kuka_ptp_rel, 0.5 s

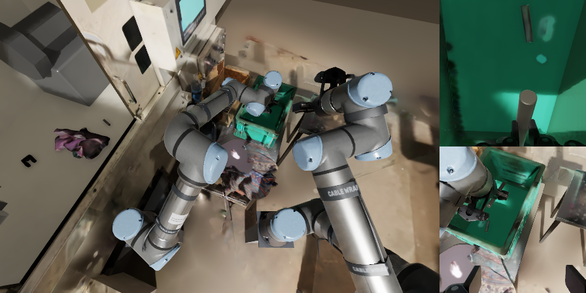R joints -72 -53 -111 -77 81 16, 374 -370 432, 49 -1 -87, -3 -100 0, 87. L joints -126 -138 -58 -55 97 -196, 644 -292 132, 33 -9 -94, 33 94 2, 15. Camera -83 -41 1017, 46 0 -89, 1 -100 0

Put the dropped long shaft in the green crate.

R: GRIP(87.5)
L: PTP_REL {A1 -0.14, A2 -2.41, A3 -0.69, A4 3.36, A5 0.33, A6 -0.82}
L: GRIP(0.0)
